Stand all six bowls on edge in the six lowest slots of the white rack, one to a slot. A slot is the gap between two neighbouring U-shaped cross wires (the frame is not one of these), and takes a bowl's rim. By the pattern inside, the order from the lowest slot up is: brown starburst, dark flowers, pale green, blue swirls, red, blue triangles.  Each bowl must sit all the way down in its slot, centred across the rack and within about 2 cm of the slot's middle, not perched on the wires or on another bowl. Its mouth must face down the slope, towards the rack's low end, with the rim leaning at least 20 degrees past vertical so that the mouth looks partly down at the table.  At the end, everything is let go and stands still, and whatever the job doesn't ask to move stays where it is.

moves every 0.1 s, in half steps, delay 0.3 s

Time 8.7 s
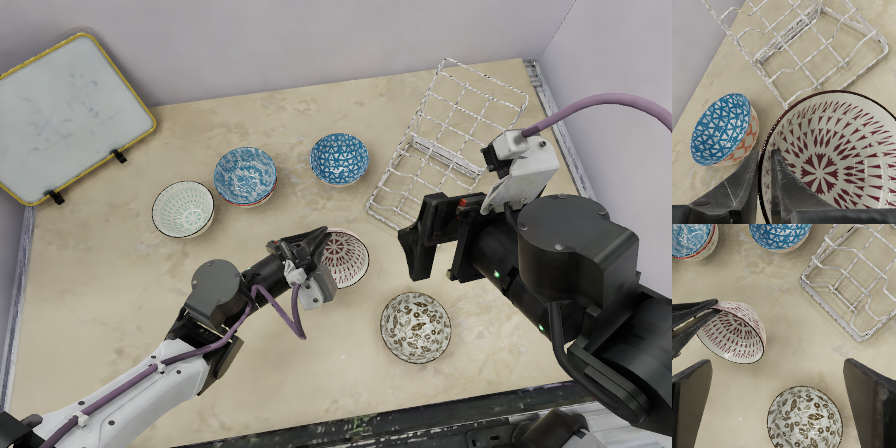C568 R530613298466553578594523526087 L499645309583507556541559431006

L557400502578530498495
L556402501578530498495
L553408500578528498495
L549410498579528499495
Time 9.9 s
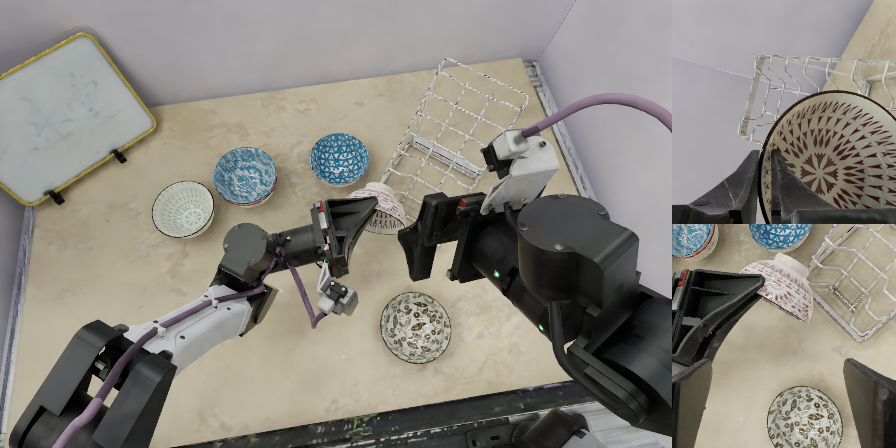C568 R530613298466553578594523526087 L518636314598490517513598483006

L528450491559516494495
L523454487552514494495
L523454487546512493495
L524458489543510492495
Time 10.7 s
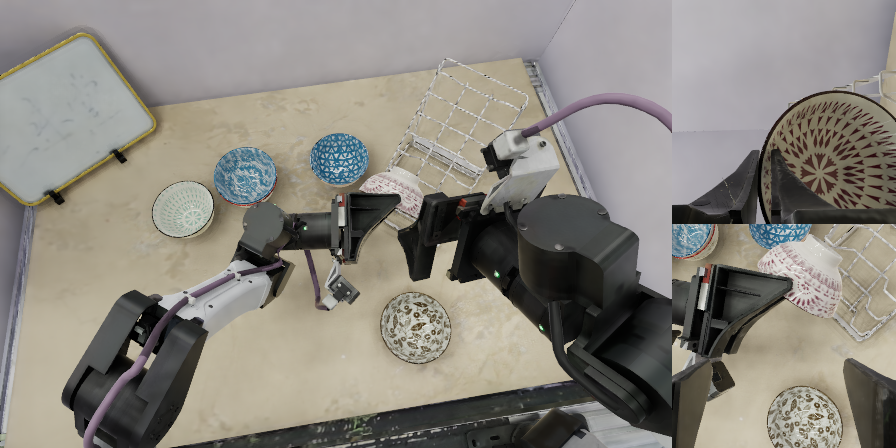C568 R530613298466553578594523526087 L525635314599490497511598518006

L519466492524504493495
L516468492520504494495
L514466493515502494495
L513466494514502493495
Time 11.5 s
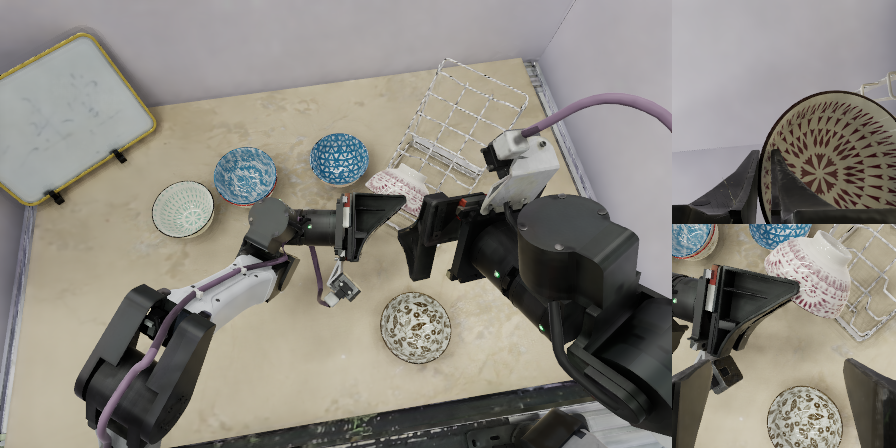C568 R530613298466553578594523526087 L527634314599490492512595528006

L497488502505498497495
L497490502
L498492504
L498496504
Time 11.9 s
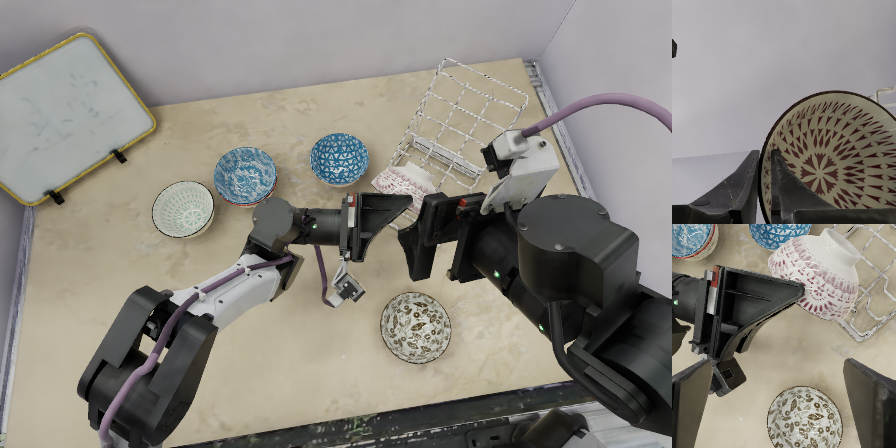C568 R530613298466553578594523526087 L528632313599489490514594531006

L498498504
L498500504
L498500504
L498500504
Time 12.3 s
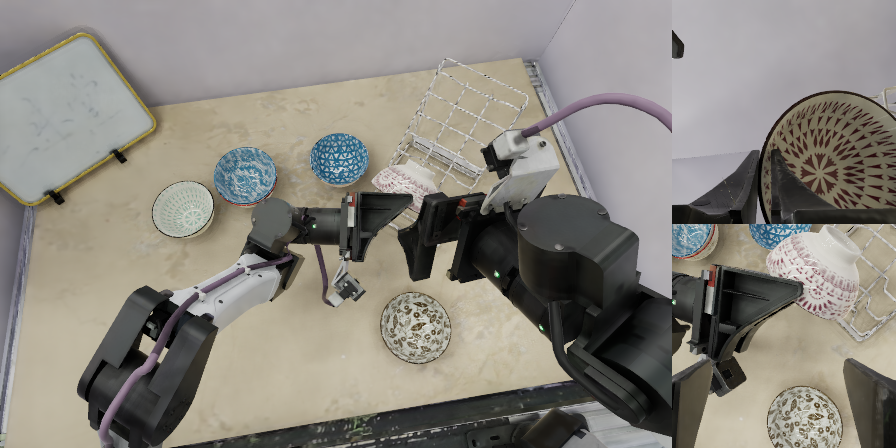C568 R530613298466553578594523526087 L528631313599488490515593533006

L498500504
L498500504
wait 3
L508524504505494497495
L517546508511488495495
L522574507509488496495
L527590501504494502495
L523568494
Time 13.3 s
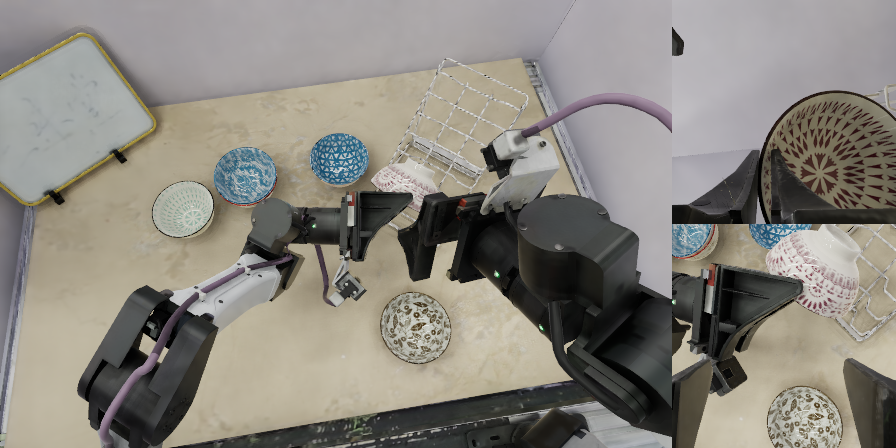C568 R530613298466553578594523526087 L528632314599487493515593535006

L519548492502502503495
L513532494504504502495
L512530492504506502495
L510530490502506503495
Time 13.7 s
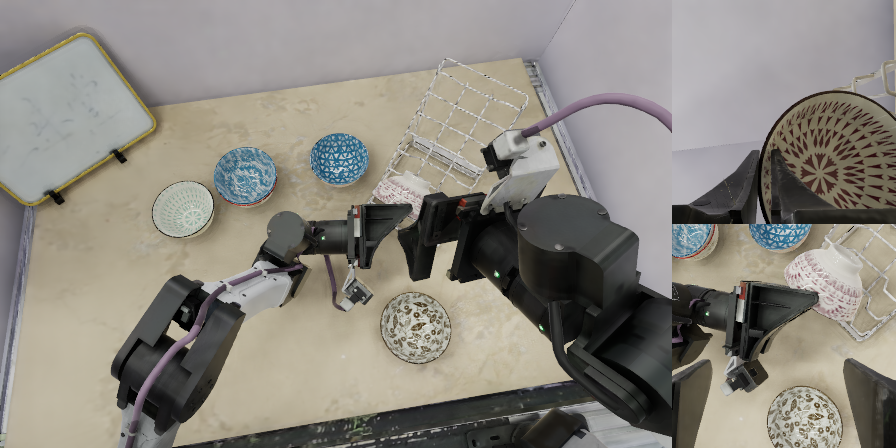C568 R530613298466553578594523526087 L530646315599489496512594533006

L510536490498506504495
L507538493496504505495
L507540496493504504495
L507540496493504504495
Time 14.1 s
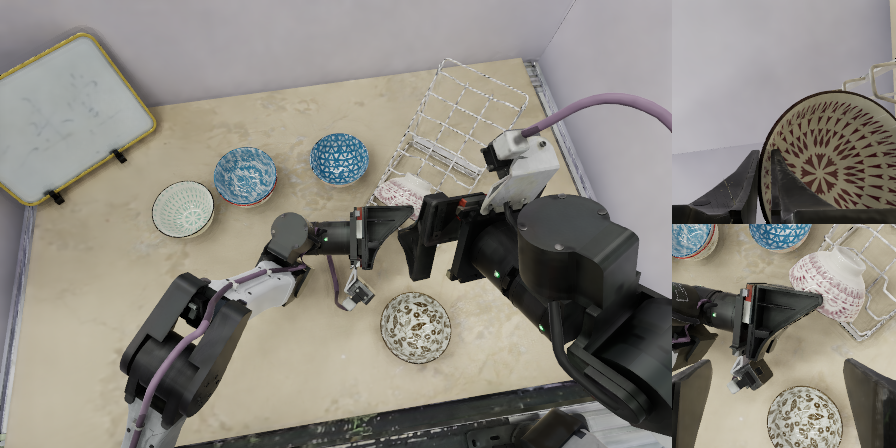C568 R530613298466553578594523526087 L531648315599489495512593535006

L505540497492502506495
L504542499490502507495
L503546501487502506495
L503544501487502506495
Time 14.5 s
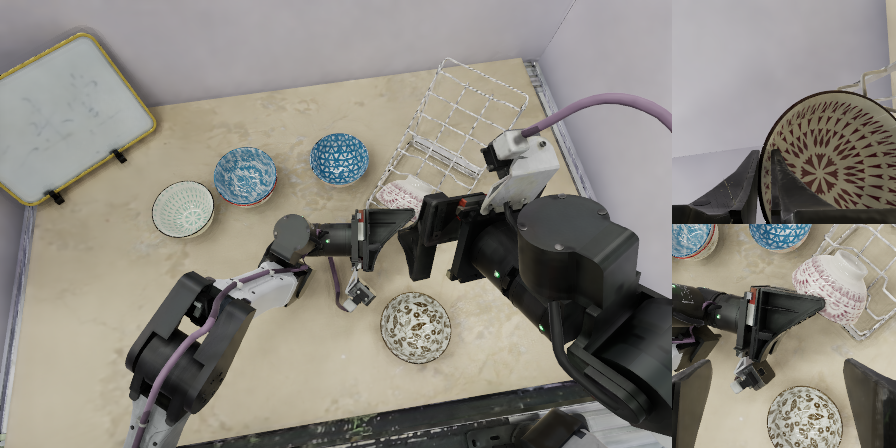C568 R530613298466553578594523526087 L532649314599489494512593536006

L503542501487502506495
L503542501486502507495
L503542501486502507495
L503542501486502507495
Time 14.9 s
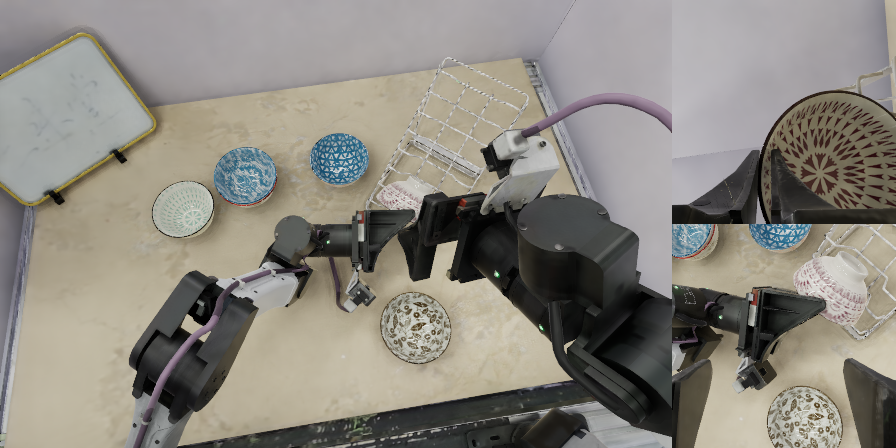C568 R530613298466553578594523526087 L532650314599488494513592537006

L503540501486502507495
L503540501484502508495
L503538501484502508495
L503538501484502508495
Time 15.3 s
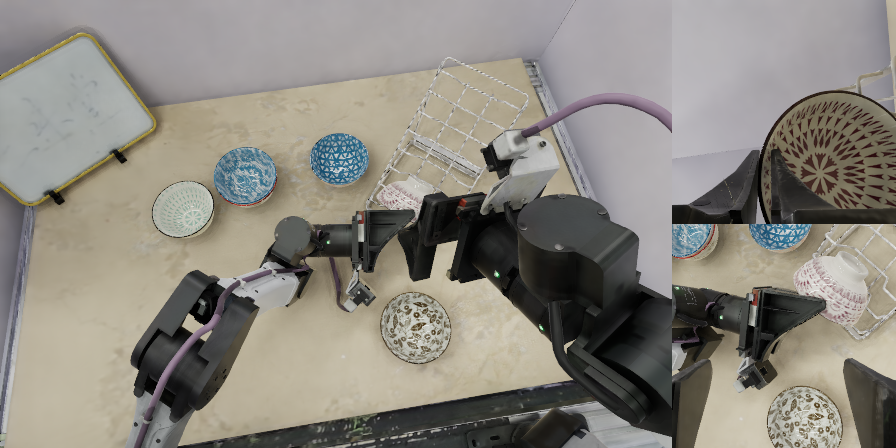C568 R530613298466553578594523526087 L532650314599488494513592537006

L503536501484502508495
L502532499486502507495
L502528499486502507495
L499490496
L499490496
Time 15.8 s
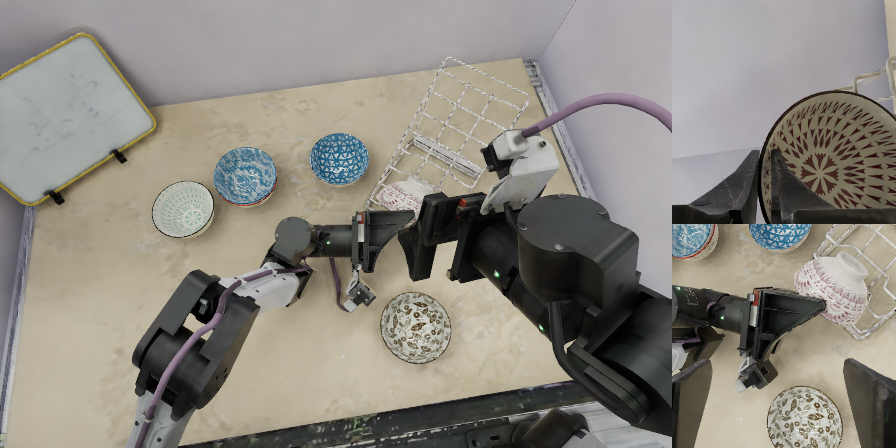C568 R530613298466553578594523526087 L533656315599491495510595531006

L499492496
L499490496
L499490496
L498492497
L499492496
L499492496
L499494496
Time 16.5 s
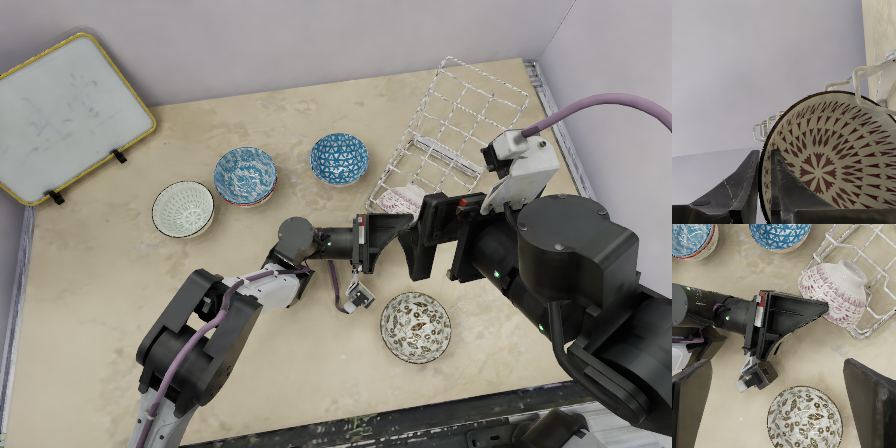C568 R530613298466553578594523526087 L533656315599491495510595531006

L499496496
L499494496
L499496498
L499496498
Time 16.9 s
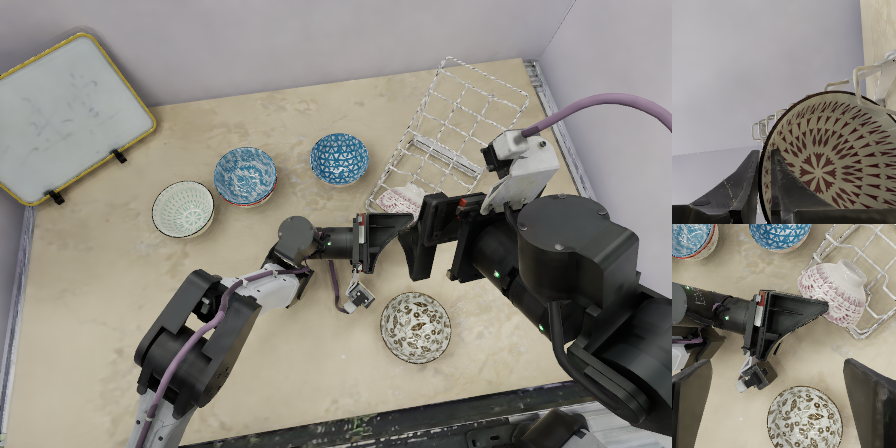C568 R530613298466553578594523526087 L532656315600492495509595530006

L501496497
L499496498
L499496498
L501496497
L501496497
L499496498
L499506498
L496514498498500501495
L493520500502500499514
L489526505505500497505
L491544508493500504506
L493552514490496510500
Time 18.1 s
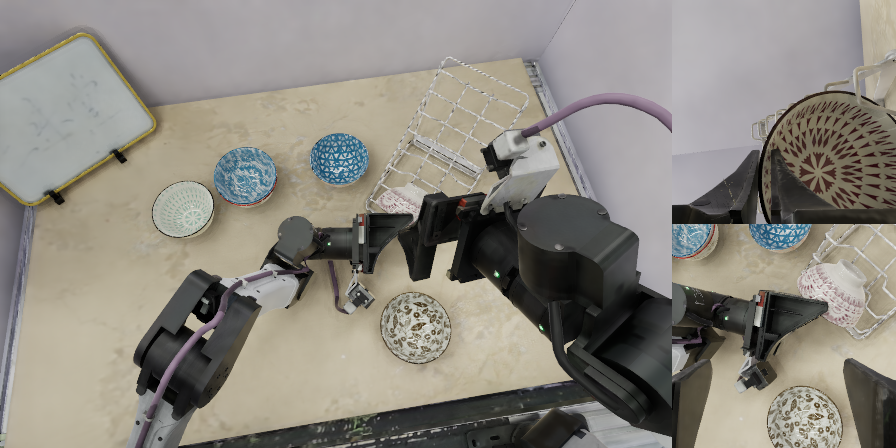C568 R530613298466553578594523526087 L532656315600492495509595530006

L495550518488496511500
L494558516481494515505
L492562513476494519500
L492564510473494521505
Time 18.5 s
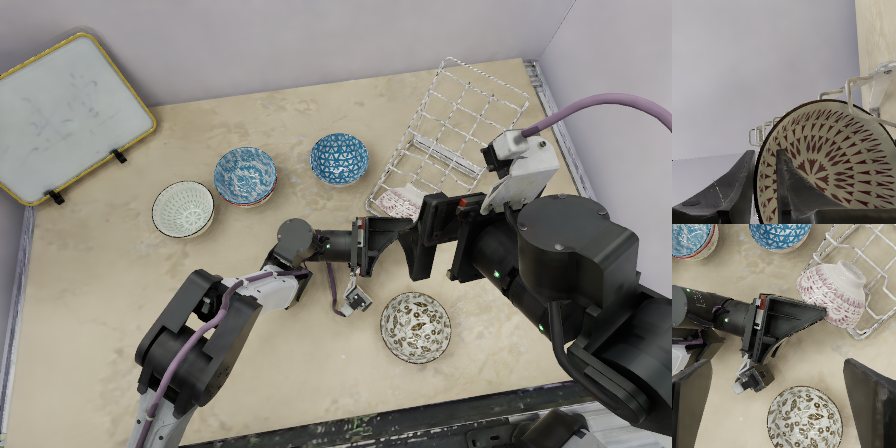C568 R530613298466553578594523526087 L532657313599492492510596528013

L491562508470494523500
L494544509477494516500
L498524508485494510500
L500508510495494503500
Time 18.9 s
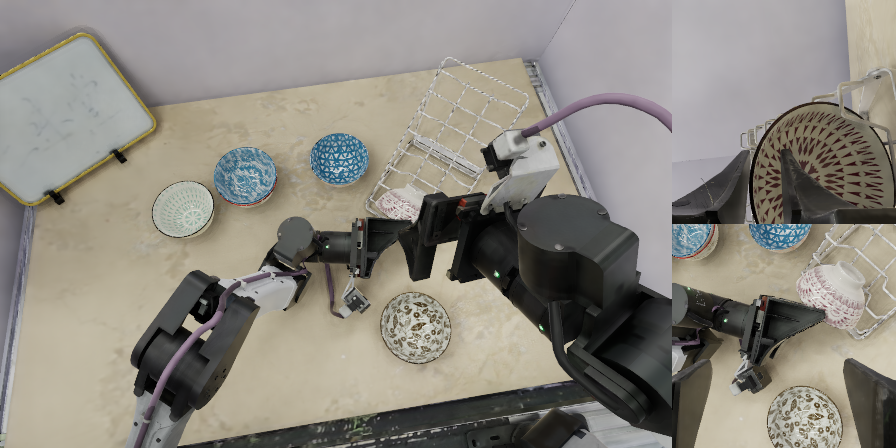C568 R530613298466553578594523526087 L532659312600496492506597523020

L501512512495492503500
L496512515498492504500
L496512515498492504500
L497512517498492504500
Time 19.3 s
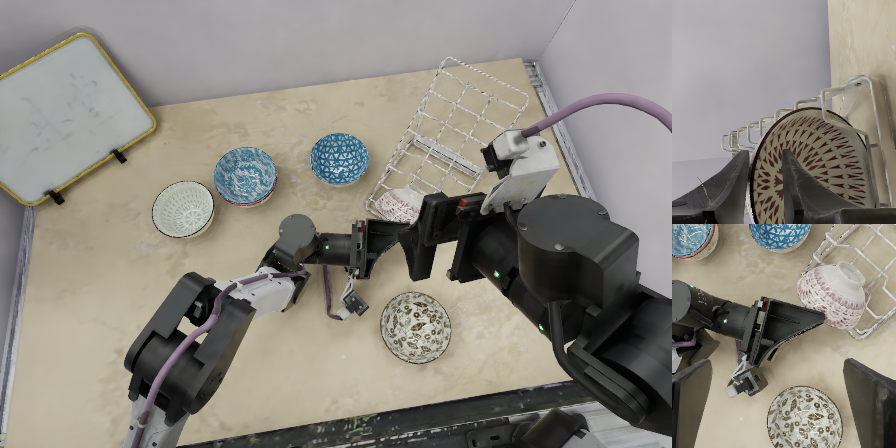C568 R530613298466553578594523526087 L532661312600499492503598518020

L497512517498492504500
L497510514499492503500
L497510514499492503500
L499508513498492501500
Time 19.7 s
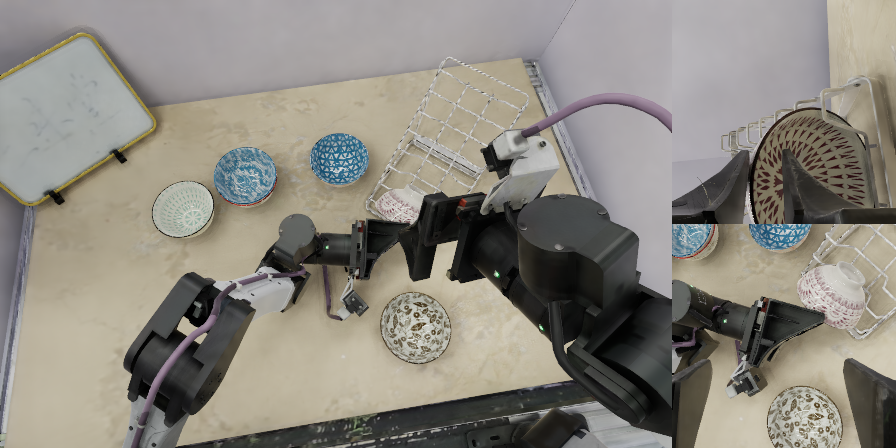C568 R530613298466553578594523526087 L532661312600499492503598517020

L499508513498494501500
L499508513498494501500
L498508511498494501500
L500508510497494502500
